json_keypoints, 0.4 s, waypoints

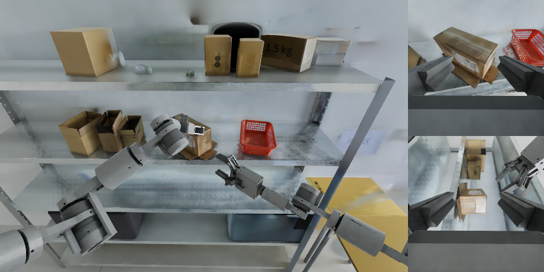R 730 -55 89, 69 72 0, 0 0 100, 74. L 846 67 187, 81 -16 -57, -20 -98 0, 74. Base. Camera 100 1 652, 83 0 -55, 0 -100 0
{"right": {"points": [647.4, -141.6, 89.2, 729.9, -54.8, 41.6, 730.2, -54.5, 135.8]}, "left": {"points": [749.7, 86.7, 255.1, 836.9, 21.1, 186.6, 855.6, 113.4, 186.7]}, "base": [0.0, 0.0, 0.000]}

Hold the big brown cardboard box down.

{"left": {"points": [749.6, 86.5, 255.3, 836.9, 20.9, 186.7, 855.6, 113.3, 186.9]}, "base": [18.8, 1.3, -0.001]}
